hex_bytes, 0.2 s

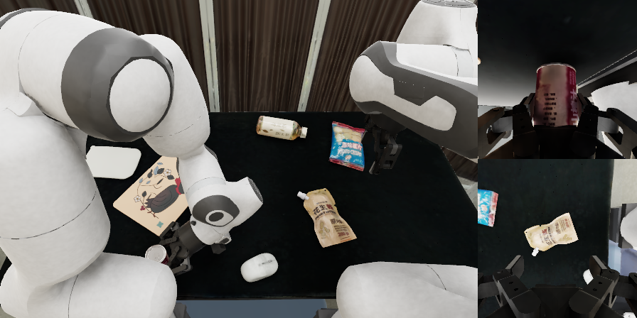R 295 512 432, -1 100 -3, -8 -3 -100, 85. L -213 769 287, -76 58 -30, 37 0 -93, 49. Camera 825, 0 77 64, 100 0 0

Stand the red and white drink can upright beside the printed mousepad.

80080080080080080000082E7F981C800800800E4B
